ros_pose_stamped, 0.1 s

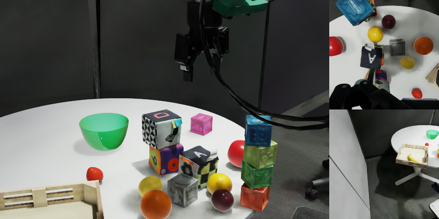R 422 -289 312, -1 1 -100, 25 97 1, 88. Camera 56 496 568, 47 -81 -36, -86 -51 0
pose: {position: {x: 0.4219, y: -0.2892, z: 0.3122}, orientation: {x: -0.128, y: -0.992, z: -0.004, w: 0.003}}
gripper: {position: 0.0880}

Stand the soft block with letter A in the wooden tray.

pose: {position: {x: 0.4391, y: -0.3172, z: 0.2832}, orientation: {x: -0.133, y: -0.991, z: -0.001, w: 0.000}}
